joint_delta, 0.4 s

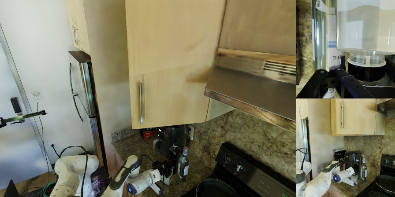R joints 68 -85 -105 -150 -10 202 -87, 575 -160 154, 94 28 -21, -28 96 0, 65. Camera 78 -812 1056, 41 81 -42, 89 -46 0

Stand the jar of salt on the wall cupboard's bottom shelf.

R500500500500500501500448
